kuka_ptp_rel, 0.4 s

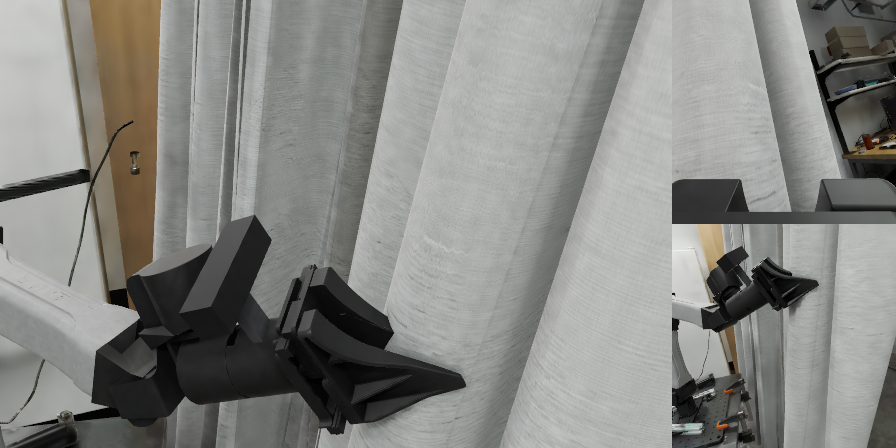R joints -32 94 79 37 -3 20, 464 -264 444, 81 -45 37, -36 -88 -29, 12. Camera 321 -607 708, 17 91 -38, 98 -18 0

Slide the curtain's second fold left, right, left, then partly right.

PTP_REL {A1 7.46, A2 -7.49, A3 -6.84, A4 -1.37, A5 5.35, A6 -2.11}
GRIP(0.0)
